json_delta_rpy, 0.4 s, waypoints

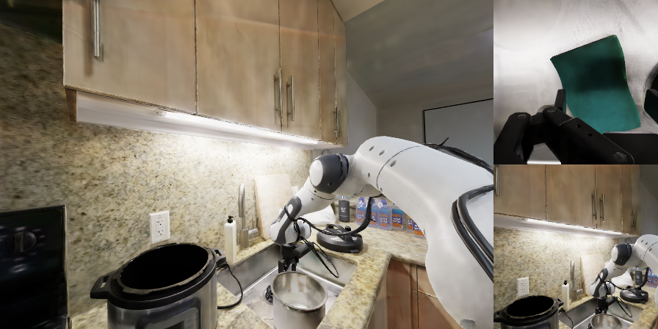R 575 -420 38, 1 -3 -100, 2 100 -3, 76. Camera 110 327 588, 71 -71 1, -71 -71 -2

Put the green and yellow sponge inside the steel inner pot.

{"arm": {"position": {"x": 8.5, "y": -3.7, "z": -7.0}, "rotation": {"roll": 2.2, "pitch": 5.2, "yaw": 17.8}, "grip": 1.00}}
